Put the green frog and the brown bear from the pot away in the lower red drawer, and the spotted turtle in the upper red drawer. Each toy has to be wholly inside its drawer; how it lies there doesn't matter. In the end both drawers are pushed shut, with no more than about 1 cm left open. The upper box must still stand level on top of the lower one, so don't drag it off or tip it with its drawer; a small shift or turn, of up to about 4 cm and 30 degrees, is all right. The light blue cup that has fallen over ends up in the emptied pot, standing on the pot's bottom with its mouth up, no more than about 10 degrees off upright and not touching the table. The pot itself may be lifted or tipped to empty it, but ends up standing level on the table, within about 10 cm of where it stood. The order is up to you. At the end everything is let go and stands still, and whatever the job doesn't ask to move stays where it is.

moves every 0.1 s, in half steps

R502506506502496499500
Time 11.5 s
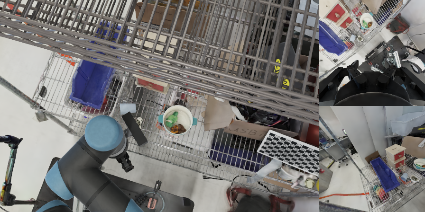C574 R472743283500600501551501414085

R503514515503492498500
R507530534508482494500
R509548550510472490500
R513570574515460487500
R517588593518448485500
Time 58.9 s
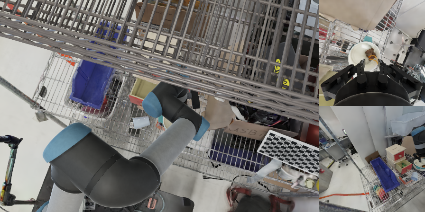C574 R520820322503594465505465407042

R509506491498508504500
R505502497
hold
hold
hold
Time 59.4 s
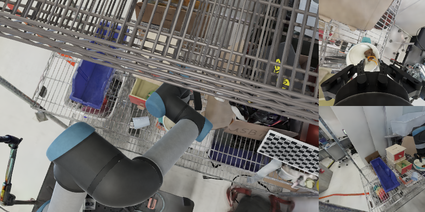C574 R521821321500593464503464407042

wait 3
R502512499499498498493
R502526496499496498493
R503546493499494498493
R502562489500494500490
R500572490
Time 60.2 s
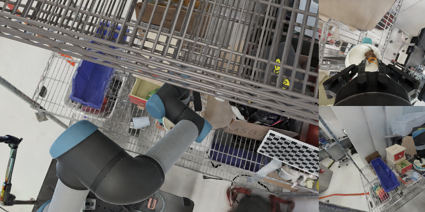C574 R521825321502593464504464407035

R499574491
R498566494
R498556494
R498538501508498501500
R497522507517498500500
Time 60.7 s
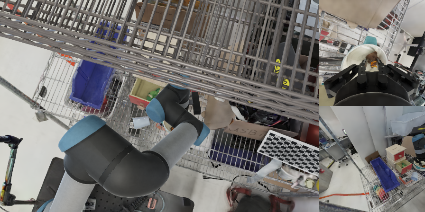C574 R522834321502594466505465406033

R496510515528498502500
R496502522538498502500
R497494527544498503500
R496490530546498502500
R497488524538498502500
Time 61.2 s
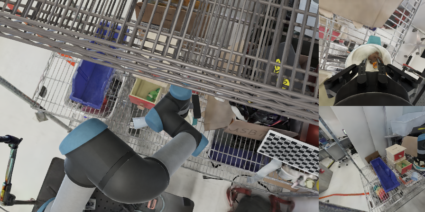C574 R521835324501599484506484402033

R498486518530500501500
R496470505517500500500
R495456493507500500500
R494448487
R493446483497498500500
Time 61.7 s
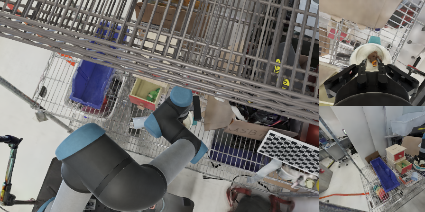C574 R521831325500600493505493400033

R494458485
R495470489
R497482492
R497488495
R498492497
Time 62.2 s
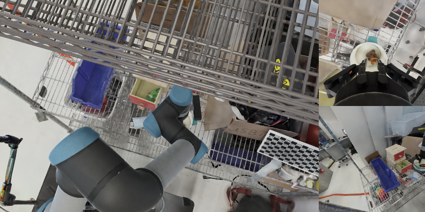C574 R520827323500600491506491401033

R498494497
R498496497
hold
hold
hold
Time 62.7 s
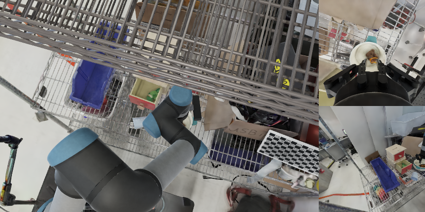C574 R520826323500600491506491401033

hold
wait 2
R501504502497492502512
R501508502493482505512
R503516500485458510512
R503524500477438516512
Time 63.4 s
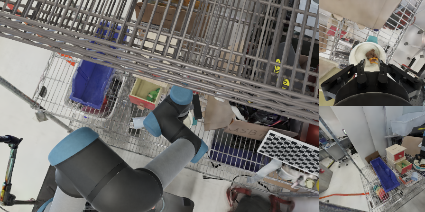C574 R520827323499599488514489402043

R503528500474426518500
R502532499471420521500
R502538496477436516500
R501544494482452513500
R501546492489470508500
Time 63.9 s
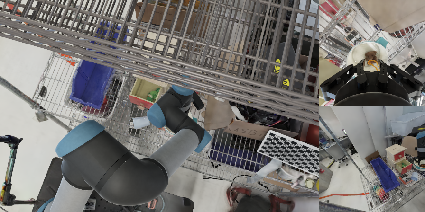C574 R521831322497597476548480414044

R500548490493484505500
R500538493497492502500
R499526496
R499518498
R499512498
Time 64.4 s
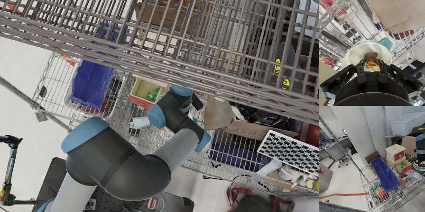C574 R521836321497596474552479417044

R499508498
R499506498
R499506498
R500504500
hold
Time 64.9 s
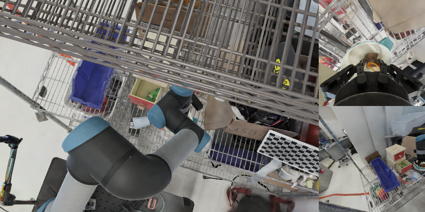C574 R521837321497596473552479418044

hold
hold
hold
hold
R501498502500500500460
R501498502500500500460
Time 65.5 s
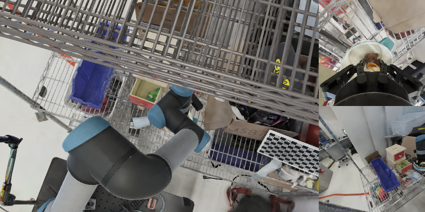C574 R521837321497596473552479418044

R500498500500500500460
R500498500
R500486503500500500466
R500472507500500500466
R501438512500500500466
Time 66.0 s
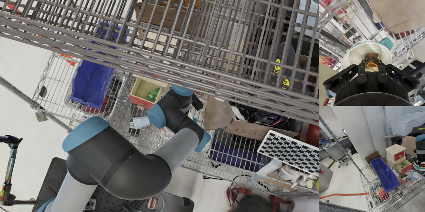C574 R521836321497596473553479418034

R502408516
R495392521504492499490
R487384524510486500490
R469396536523470501490
R455410547533454501490
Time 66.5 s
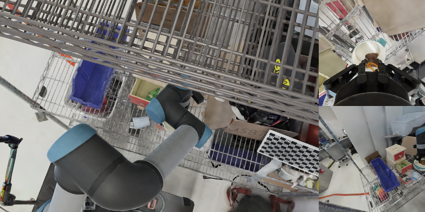C574 R519821325498597476557482420034

R436420562544438503490
R421426573552426505490
R413432581559416505490
R406438586562410505490
R401446589567408504490
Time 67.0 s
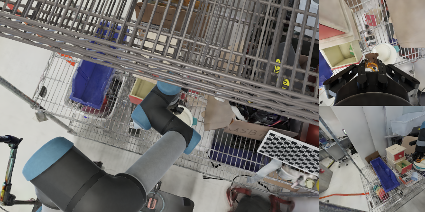C574 R508811336499600503584502445034

R400454590567406504490
R398464591568404503490
R396472593568404503490
R403478585564410504490
R409484576558418503490
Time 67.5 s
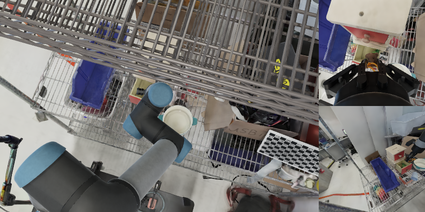C574 R494806350487593534599515495034

R427490559547434504490
R442494546536450502490
R461498528524466503490
R475500517516480501490
R484502509508490501490
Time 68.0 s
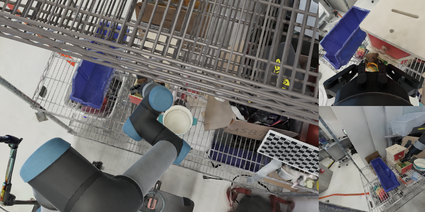C574 R486805356476586546596515522034

R492502503504496499490
R496502501
R496502498
R496502498
R496502498
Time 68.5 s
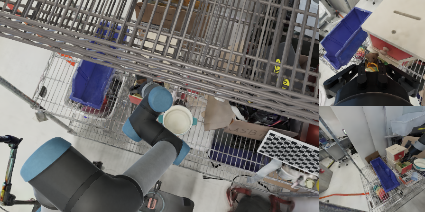C574 R485805356476585547596514524034

hold
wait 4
R501512502
R501524502
R501552502
R501578502
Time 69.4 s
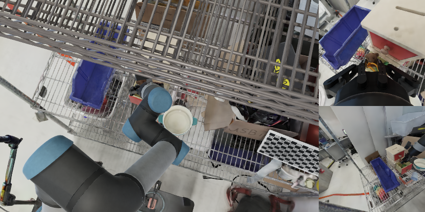C574 R485808357476585546596514524034

R502586503
R503588508
R505576511
R506566515
R506544513
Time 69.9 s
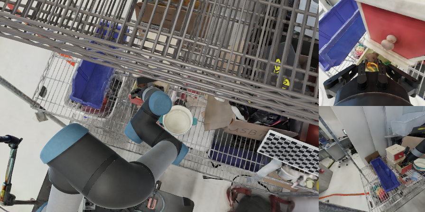C574 R485820358476585546596514524034

R505528511
R505514507
R503506505
R502502503
R502500503
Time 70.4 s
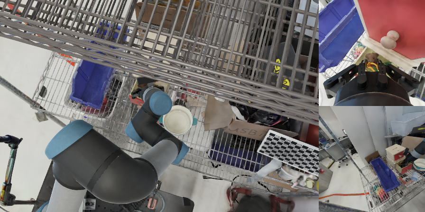C574 R486822358476585546596514524034

hold
hold
hold
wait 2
R500500500498498501514
R499500498498498501513
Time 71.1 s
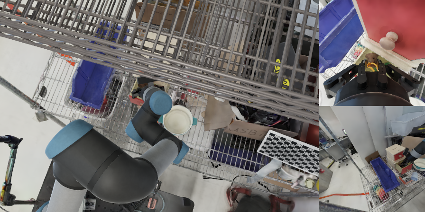C574 R486822359476585546596514524034

R498488494498500501513
R496476488500500500513
R495448486500500500512
R496424483
R497422478495514496500
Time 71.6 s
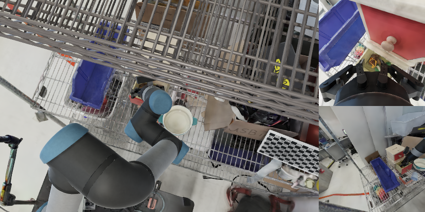C574 R485818358476586546596515524047

R500426473488528494500
R502442462478552489500
R504456453468570483500
R503468449465580481500
R504476446462586480500
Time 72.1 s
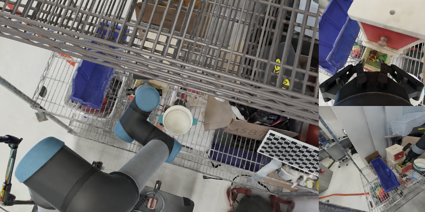C574 R486810352492592539599510496047

R502480454468574483500
R501484460475560486500
R500488473483540490500
R500490483490524492500
R501492492495512496500
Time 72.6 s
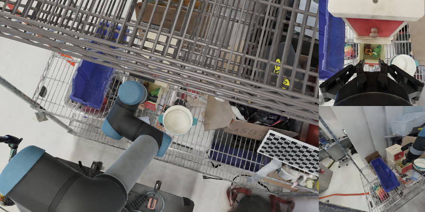C574 R486808347508596527595501467047

R500494497498506497500
R502494499
R500496500
R500496500
hold
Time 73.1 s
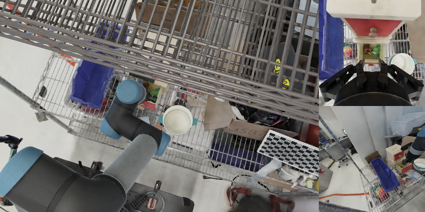C574 R486808347510596526594499465047

hold
hold
hold
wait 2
R497508492504500499515
R495514486509500499515
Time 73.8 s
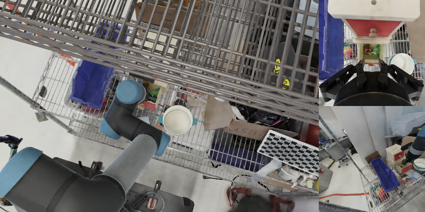C574 R486807347510596526594499465047

R488530469520500493515
R484544453529500489515
R479560436540500487500
R474570425546500485500
R479580436543500484500
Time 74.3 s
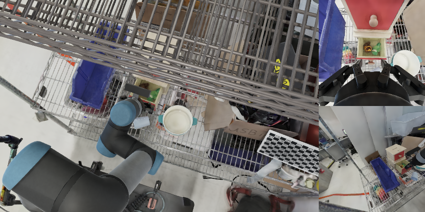C574 R483814340515590542594500466062

R484586453538500485500
R497588485527500490500
R509588516517500493500
R519572548508500497500
R528554571
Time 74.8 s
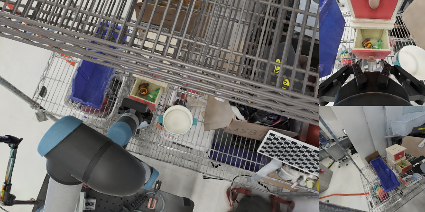C574 R483826339520582554594500466062

R535534591
R537522601
R541514606
R540510609
R535508595
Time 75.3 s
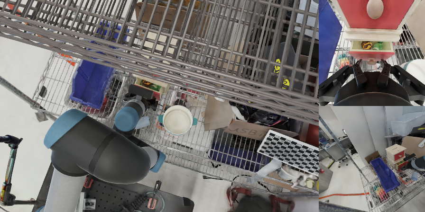C574 R489829354520582554594500466062

R529506580
R519506555
R511506534
R505508518
R503508508
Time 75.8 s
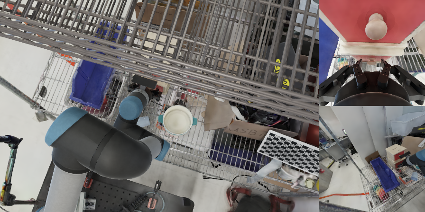C574 R492829362520582554594500466062

R502508503
R500506500
R500506500
hold
hold
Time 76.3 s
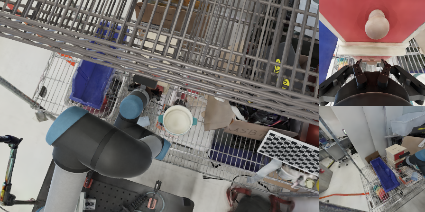C574 R492830363520582553594500466062

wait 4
R494494485
R490490473
R477482443503512498500
R467472418505524497500
R457464401507552493500
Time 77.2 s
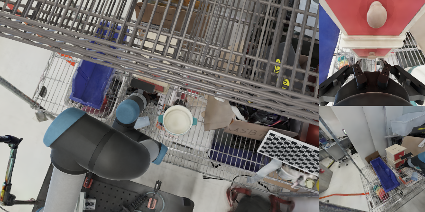C574 R489829357522582553592499462062

R448460392509576489500
R440462388512594486500
R435468384514604485500
R427480383516608484500
R420492380515608482500
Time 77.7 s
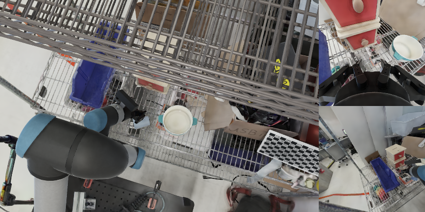C574 R480825340549578539564497424062

R420502387515600482500
R421508394513592484500
R436506416512572486500
R448504434509556489500
R467502457507536493500
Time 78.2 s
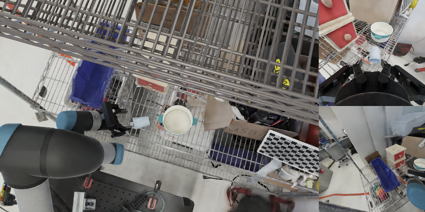C574 R469827325567572517525499403062

R480500475504522495500
R489498488503512498500
R495496496
R497494500
R500494503
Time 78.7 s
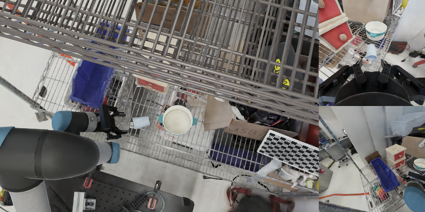C574 R467827323569571512518500402062

R501494502
R501496502
hold
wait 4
R508508501
R515516504500502500500
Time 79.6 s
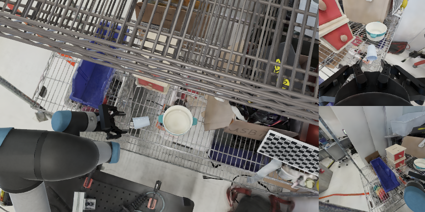C574 R468827323570571513518501402062

R532532507498504501500
R545546508498506501500
R553554509
R557560508
R553556506
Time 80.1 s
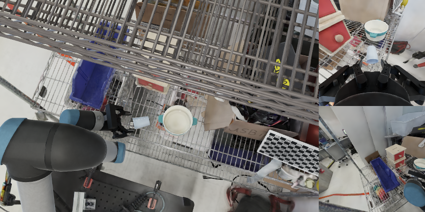C574 R474832324570571511516500401062

R546550507
R534536503
R521524502
R512516499
R506510498
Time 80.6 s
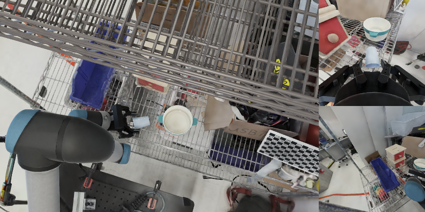C574 R479837325570571511515500401062

R503508498
R502506499
R502506499
R500504500
hold
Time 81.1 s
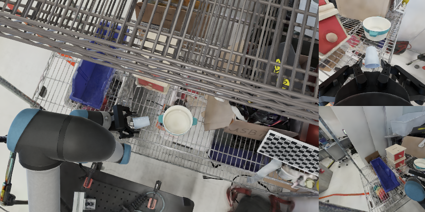C574 R479838325570571511515500401062

hold
hold
hold
R499500498499502498460
R499500498500502500460
R500498500500500500460
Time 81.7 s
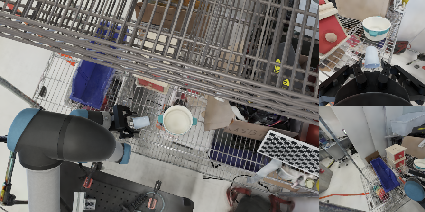C574 R479838325570571510515500401055

hold
R498484501500500500460
R500470500500500500460
R506442501504506509460
R512418499509512520460
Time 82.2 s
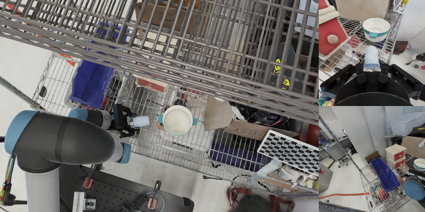C574 R479835325569572510514500401044

R523410498519526541490
R535408497527536559490
R545412498533546575490
R550414499537552587490
R558420498540556592490
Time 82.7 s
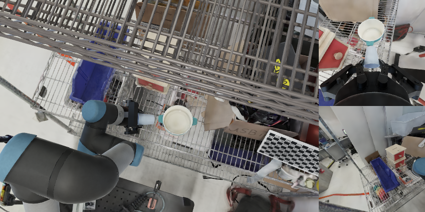C574 R484822325546588510493515401044

R565424498541558596490
R575432499541560596490
R584440502542560595490
R598450504541558593490
R609460506542558590490
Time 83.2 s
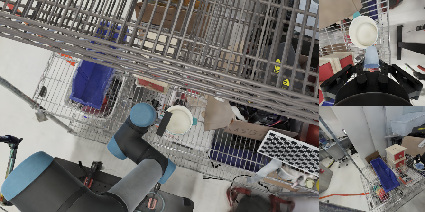C574 R495814325502598522455520413044

R619468506542556590490
R624474506541556589490
R618480505537552584490
R613486504534548576490
R593488503528540561490
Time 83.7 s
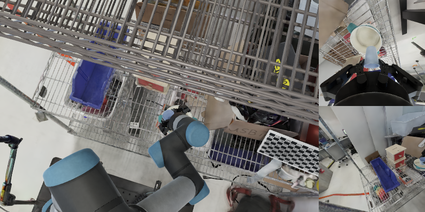C574 R512810326470584544426508433044

R574492501521530547490
R550494501514520530490
R532498500508512519490
R517500500504508509490
R510500500503504505490
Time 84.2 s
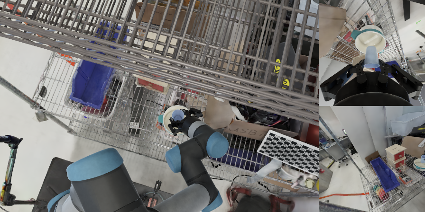C574 R519810327462575553419500441044

R506500498
R504500499
hold
hold
hold
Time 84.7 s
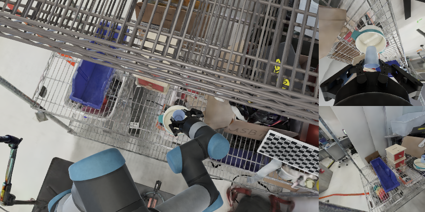C574 R520810326462575554418500442044

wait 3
R500512500
R500522503
R500548503
R499570506
R498576504
R496576505
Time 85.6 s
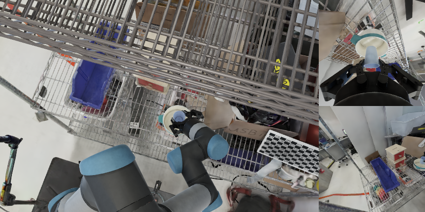C574 R520817327462575555418501442044

R495570503
R494564502
R494556502
R493550500
R493536500
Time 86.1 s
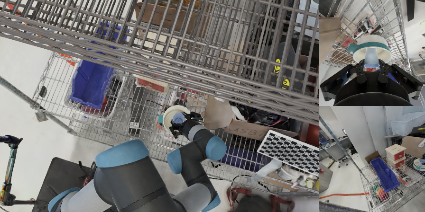C574 R521826327462575555418501442044

R493524500
R493514500
R493508500
R493504500
R496502501
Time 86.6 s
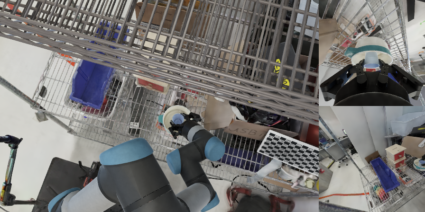C574 R520828327462575554418500442044

hold
hold
hold
R502498499500500500516
R502498499500500500516
